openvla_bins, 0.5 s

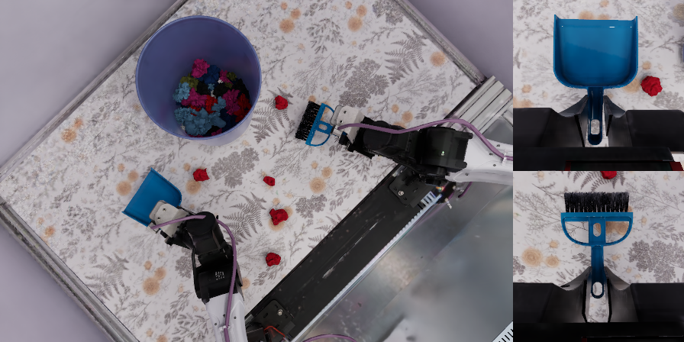R 217 -85 880, -57 -28 77, 38 -92 -6, 18. L -182 114 881, -68 -37 63, 52 -85 7, 21. Camera 970, 0 -4 -100

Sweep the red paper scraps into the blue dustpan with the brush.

119 133 120 125 141 86 0 105 122 126 122 137 196 0
